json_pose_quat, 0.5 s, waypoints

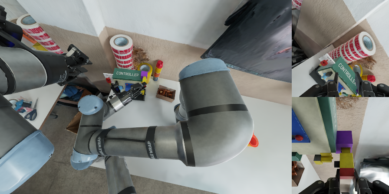R 330 -59 301, 51 -86 -1, 0 -1 100, 27. L 334 176 485, 67 -21 -71, 39 -71 58, 36. Camera 69 6 762, 37 -13 -92, -15 -99 7
{"right": {"position": [0.330, -0.059, 0.301], "rotation": [0.679, 0.685, 0.187, 0.187], "gripper": 0.027}, "left": {"position": [0.334, 0.176, 0.485], "rotation": [0.227, 0.873, 0.303, 0.307], "gripper": 0.036}}

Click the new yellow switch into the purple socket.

{"right": {"position": [0.337, -0.060, 0.301], "gripper": 0.000}}
